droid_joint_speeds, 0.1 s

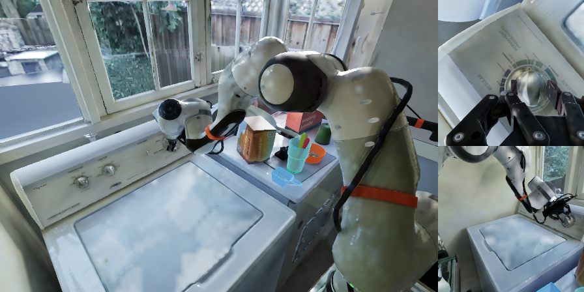R joints -8 35 14 -98 -75 155 17, 788 43 119, 61 -28 -74, -51 57 -64, 45. Camera 1 393 652, 66 -50 -56, -61 -80 0

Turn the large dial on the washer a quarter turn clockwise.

[-0.06, -0.43, 0.06, -0.45, 0.04, 0.02, 0.05, 0.50]
